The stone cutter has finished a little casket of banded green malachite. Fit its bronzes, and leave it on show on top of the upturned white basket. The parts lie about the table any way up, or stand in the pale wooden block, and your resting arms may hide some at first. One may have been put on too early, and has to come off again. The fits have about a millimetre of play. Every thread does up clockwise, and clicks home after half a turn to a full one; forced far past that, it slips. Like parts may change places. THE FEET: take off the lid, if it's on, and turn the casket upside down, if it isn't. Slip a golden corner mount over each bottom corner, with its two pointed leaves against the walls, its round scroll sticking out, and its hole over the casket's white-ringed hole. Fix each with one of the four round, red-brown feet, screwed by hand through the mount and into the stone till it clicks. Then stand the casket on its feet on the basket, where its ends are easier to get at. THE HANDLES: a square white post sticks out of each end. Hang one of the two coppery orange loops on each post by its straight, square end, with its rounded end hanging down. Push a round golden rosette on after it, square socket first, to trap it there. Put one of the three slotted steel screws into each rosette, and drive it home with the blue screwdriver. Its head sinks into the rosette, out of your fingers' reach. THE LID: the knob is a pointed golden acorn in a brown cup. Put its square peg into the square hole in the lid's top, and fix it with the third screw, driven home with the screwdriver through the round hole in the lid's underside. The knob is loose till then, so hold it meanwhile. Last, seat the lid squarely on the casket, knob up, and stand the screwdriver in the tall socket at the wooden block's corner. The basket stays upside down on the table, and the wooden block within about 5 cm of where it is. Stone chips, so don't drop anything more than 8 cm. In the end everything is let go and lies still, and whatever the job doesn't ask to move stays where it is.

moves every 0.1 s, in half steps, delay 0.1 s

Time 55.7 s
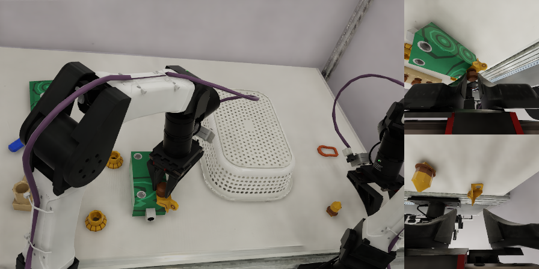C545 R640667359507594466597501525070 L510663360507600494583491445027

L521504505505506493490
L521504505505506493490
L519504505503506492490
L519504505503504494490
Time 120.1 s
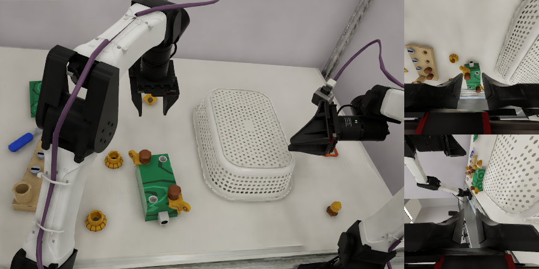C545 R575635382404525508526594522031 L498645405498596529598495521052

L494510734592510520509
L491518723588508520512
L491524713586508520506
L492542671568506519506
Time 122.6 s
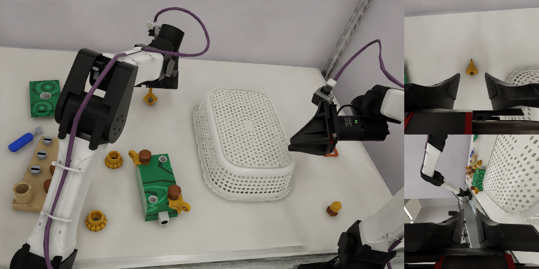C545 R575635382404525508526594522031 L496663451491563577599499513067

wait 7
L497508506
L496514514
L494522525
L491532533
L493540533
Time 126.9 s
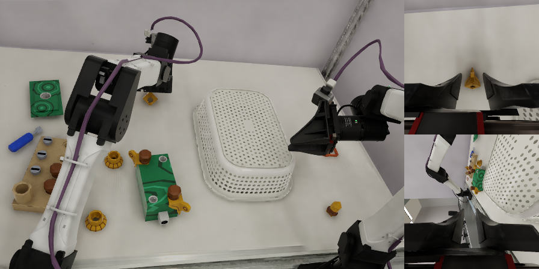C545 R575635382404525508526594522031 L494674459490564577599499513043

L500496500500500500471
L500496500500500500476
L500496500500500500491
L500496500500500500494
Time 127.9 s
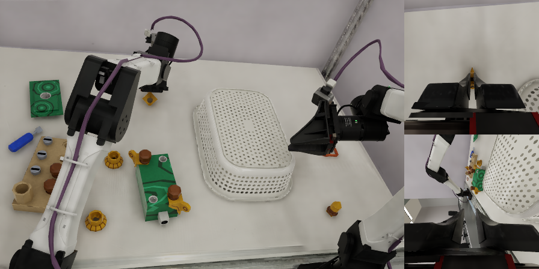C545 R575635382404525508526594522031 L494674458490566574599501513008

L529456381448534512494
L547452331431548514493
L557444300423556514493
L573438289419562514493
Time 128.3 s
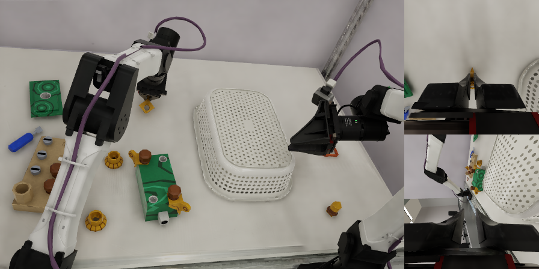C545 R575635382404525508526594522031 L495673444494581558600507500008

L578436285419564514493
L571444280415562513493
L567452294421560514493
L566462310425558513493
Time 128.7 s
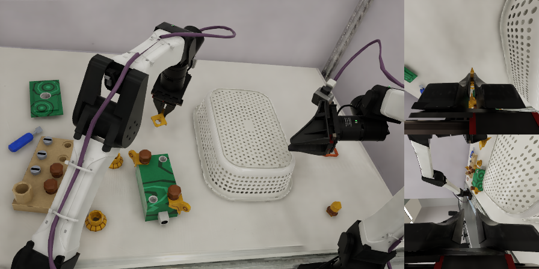C545 R575635382404525508526594522031 L509662416503597525594506466008

L557502355444546511493
L546540390456536509493
L515558417466520511493
L495556441474510510493
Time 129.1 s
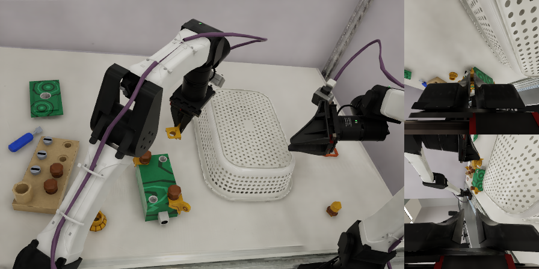C545 R575635382404525508526594522031 L517661402504600509586501449008

L492536462485506506493
L497514477493504503493
L504496488
L505488491
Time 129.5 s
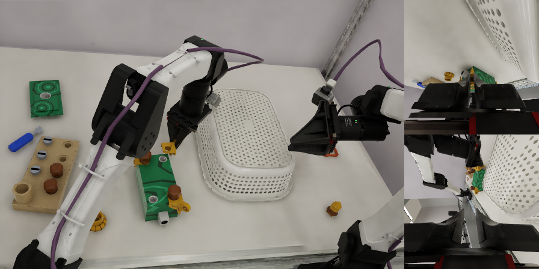C545 R575635382404525508526594522031 L516668397499600500585501447008

L504486488
L504486486
L502486486
L502488488
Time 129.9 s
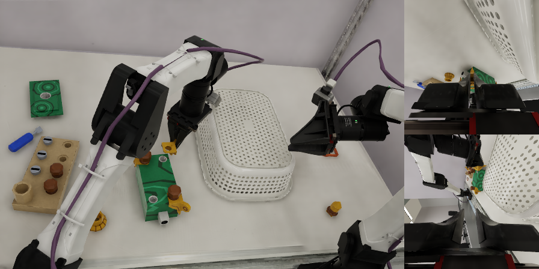C545 R575635382404525508526594522031 L516668397499600500585501447008

L502488488
L501492492
L499498494
L499502496
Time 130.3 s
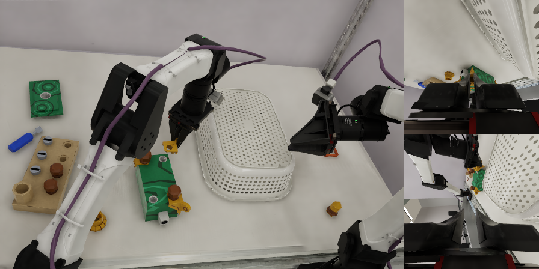C545 R575635382404525508526594522031 L517666397500600502584501446008

L497504495
L497504495
L498504498
hold
hold
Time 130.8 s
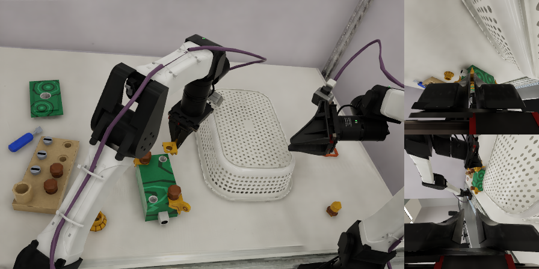C545 R575635382404525508526594522031 L516666396500600500584500446008

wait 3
L501504504503498496493
L503506507503494494493
L498512500503490494493
L494516497505486493493
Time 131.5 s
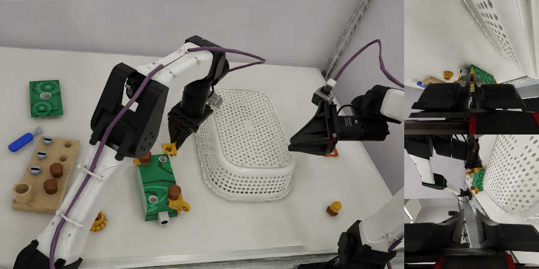C545 R575635382404525508526594522031 L516667395499600499584500446008

L487514494505484495493
L485510496507484493493
L486506498507488495493
L483508493505488497493
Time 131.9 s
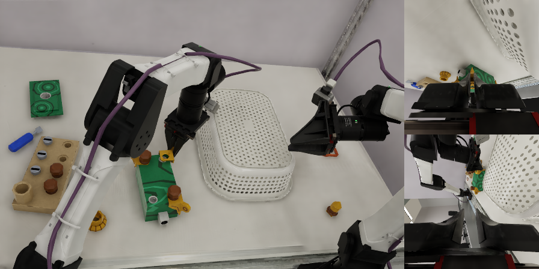C545 R575635382404525508526594522031 L514670392501600499585499448008

L487508490500490498493
L494508487498490500493
L495506493498492500493
L493506495498492500493
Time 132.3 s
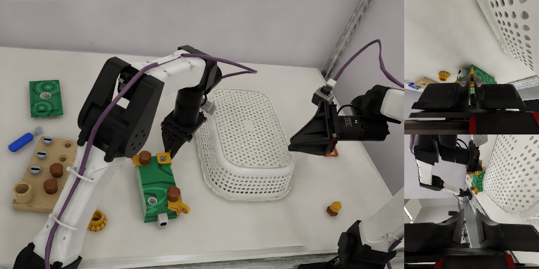C545 R575635382404525508526594522031 L513670391501600500586499449008

L492504497498492500493
L492504497498492500493
L495504495498492500493
L495502495498492500493
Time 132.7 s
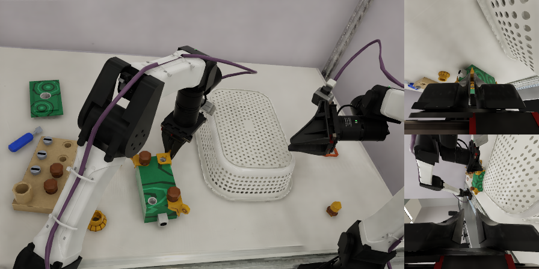C545 R575635382404525508526594522031 L513671391501600500586499449008

L495502495498492500493
L494502497498494500493
L494500497
L496500499
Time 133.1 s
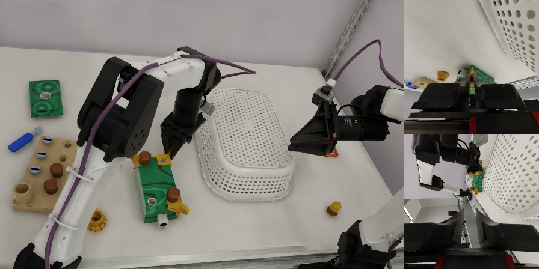C545 R575635382404525508526594522031 L513671390501600499587499451008

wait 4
L498500500
L498502498502500500493
L497502495
L495502493
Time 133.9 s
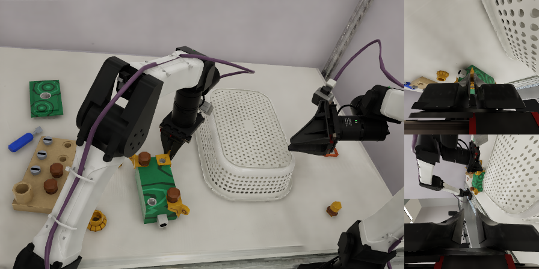C545 R575635382404525508526594522031 L513671390502600499587498452008

L497502495500500500533
L500502498500500500533
L500502500500500500529
L502502502
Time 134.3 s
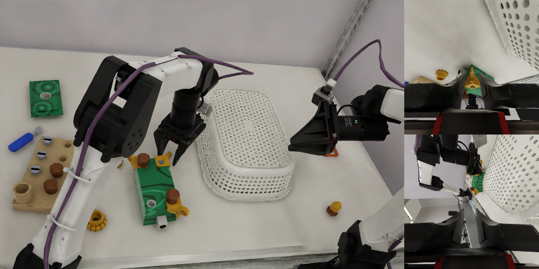C545 R575635382404525508526594522031 L512671389502600499588498452039

L501502504
L501502504
L501502504
L497490495498500502500
L492480489495500503500
L492456489495500503500
L495432495
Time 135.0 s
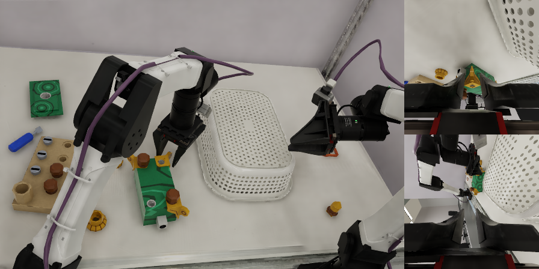C545 R575635382404525508526594522031 L512671387500600496588498452039

L503428507
L506438511506500499500
L490454500502498500500
L473462492500494502500
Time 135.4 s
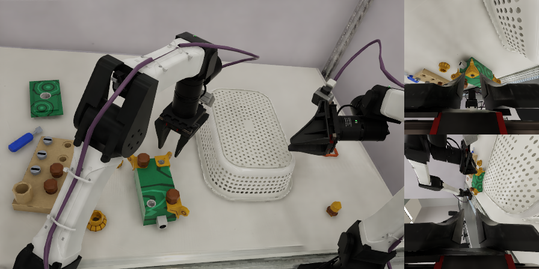C545 R575635382404525508526594522031 L512662388501600498588498452039

L442442485500488502500
L414416480504482501500
L388416478508476499500
L378428479510474500500
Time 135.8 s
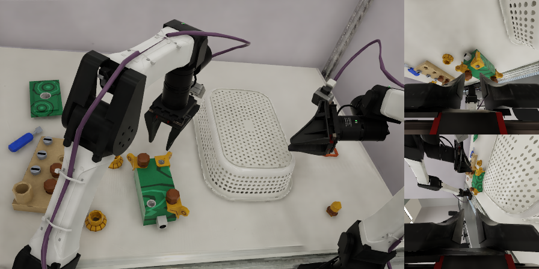C545 R575635382404525508526594522031 L501652387502600499592498460039

L368474479508474499500
L365512483508476501500
L358546478504476503505
L356556488508478501505
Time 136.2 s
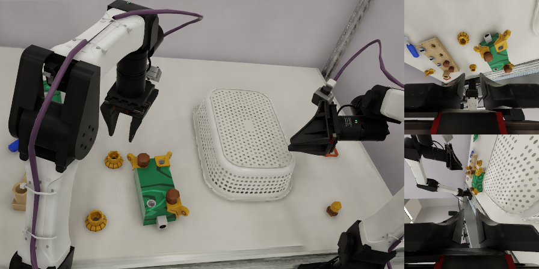C545 R575635382404525508526594522031 L482648380502600499597498476040

L356558492512478502506
L355556496514478502500
L387558501514484504500
L418562507512490504500
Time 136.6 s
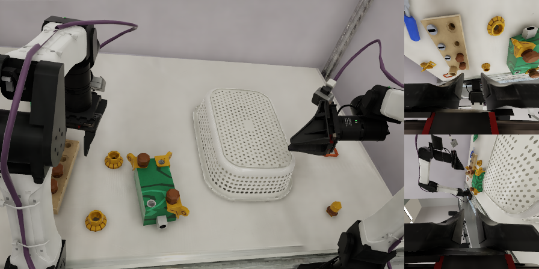C545 R575635382404525508526594522031 L456657373502600499600498498046

L458556508506500503500
L485546508502506502500
L494530513504508503500
L494520515504506503500
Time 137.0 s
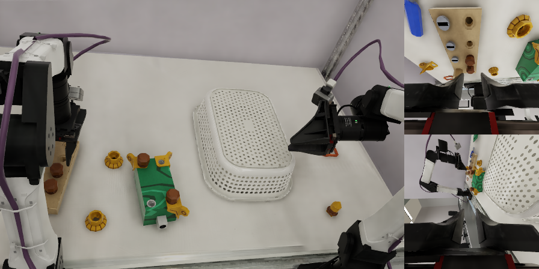C545 R575635382404525508526594522031 L452663371502600499600498501046

L494516513504506503500
L494512513502506502500
L494512511502506502500
L494512511502506502500
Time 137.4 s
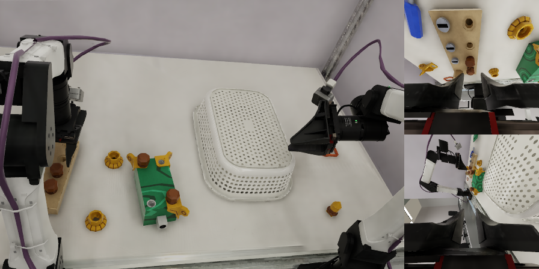C545 R575635382404525508526594522031 L452664372502600500600498501046

L494512511502506502500
L497510508
L497510504
L498510500
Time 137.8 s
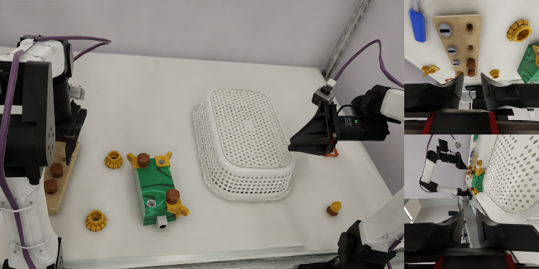C545 R575635382404525508526594522031 L451664373501600502600499499046

L500506498
L500502498
hold
hold
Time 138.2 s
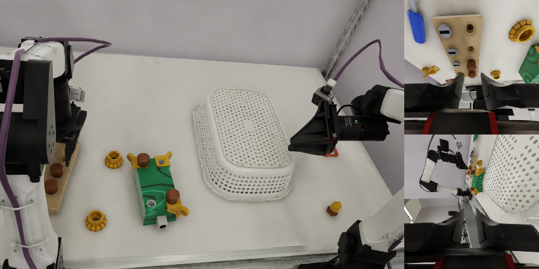C545 R575635382404525508526594522031 L451666373501600501600499498046

hold
L500504500500484500500
L499508504502470500500
L497520504502462500500
L493530505504460503500
L491538503502470502500
L493540505502482500500
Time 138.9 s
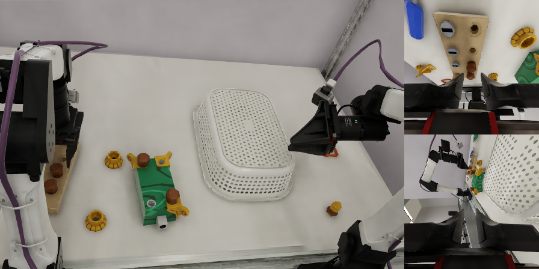C545 R575635382404525508526594522031 L451668373500600501599500510046

L495534505502490500500
L497530504502492500500
L498520502502492500500
L498514500500492500500
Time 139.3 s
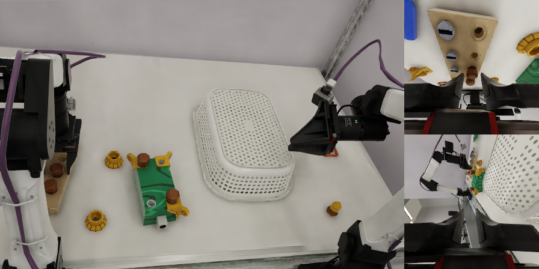C545 R575635382404525508526594522031 L450674372500600500599500513046

L498508502500492500500
L498504502500492500500
L498502500500494500500
L498502502502494500500
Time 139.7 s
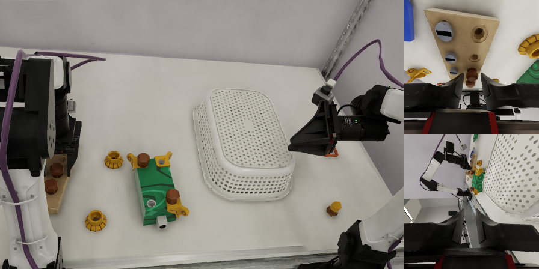C545 R575635382404525508526594522031 L450675372500600500599500513046

L498502500502494500500
L498502500502494500460
L498500500500494500460
L498498502500496500466
L500498502500498500475
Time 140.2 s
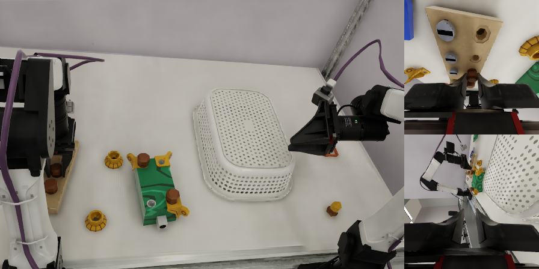C545 R575635382404525508526594522031 L450675372500600500599500516026

L500496502502500500475
L500496502502500500475
L501486492496500499490
L502472484492498499490
L513444482492488497490
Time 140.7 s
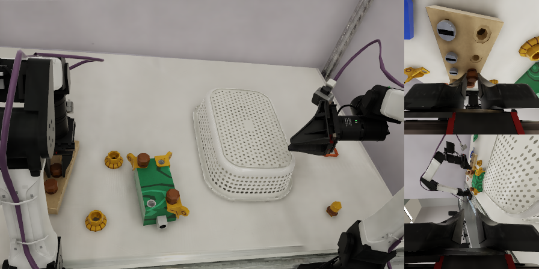C545 R575635382404525508526594522031 L450675372500600499599500517026

L521416481492478497490
L556394489494456497490
L591380498499436496490
L625374505503422496490
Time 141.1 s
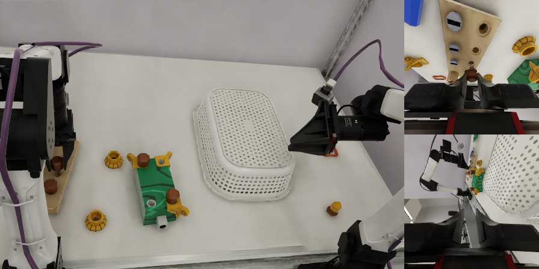C545 R575635382404525508526594522031 L454665373500600498594500533026

L645374506503414494490
L649378507503410492490
L644380510505408493490
L645404519505410491490
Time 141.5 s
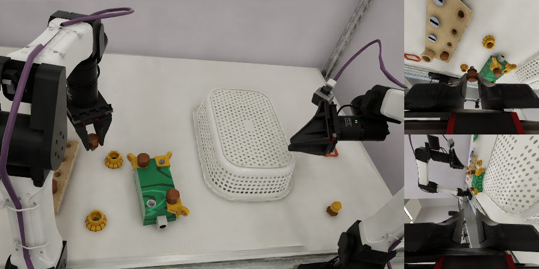C545 R575635382404525508526594522031 L474648379501600504576496565026

L644432525505412491490
L644498525497418491490
L642552526489424492490
L613584518484444498490
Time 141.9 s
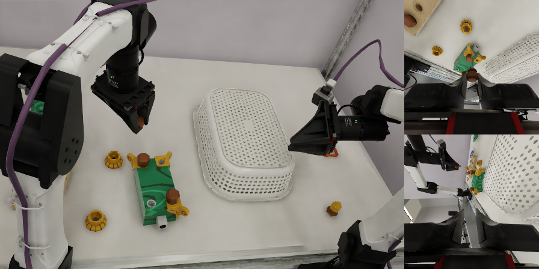C545 R575635382404525508526594522031 L496642382503600508548492587026

L587592516488462498490
L544576501492480501490
L520556489494494501490
L512530490
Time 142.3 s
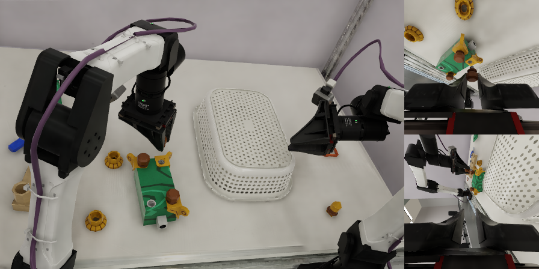C545 R575635382404525508526594522031 L504654383501600501535498594026

L511512492
L513504494
L511504492
L510504489
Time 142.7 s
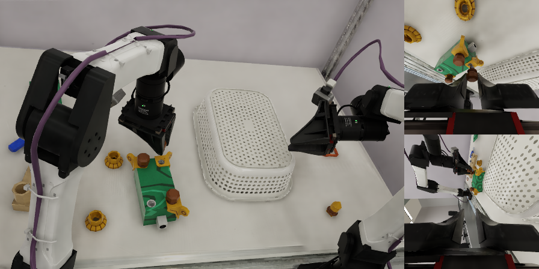C545 R575635382404525508526594522031 L505656384501600502534498594026

L510504489
L510502489
L507500491
L505500495
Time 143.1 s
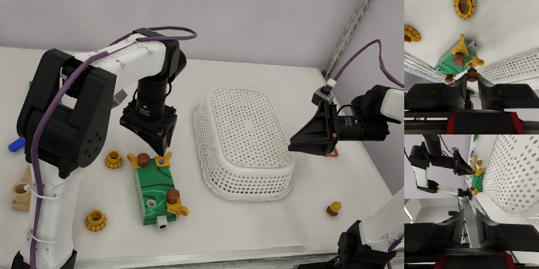C545 R575635382404525508526594522031 L506656383501600501536498593026

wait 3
L500502500
L502506502
L504514501
L504522499498502500490
L503522496
L503518496498504502490
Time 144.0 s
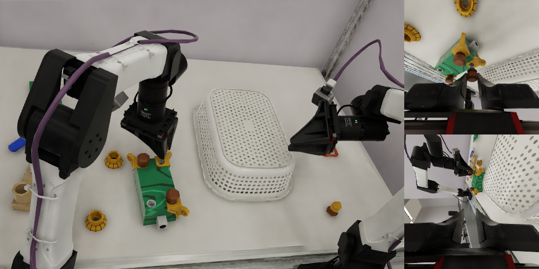C545 R575635382404525508526594522031 L506658382501600500536500593026

L504512501
L504508501
L502508502
L499506504
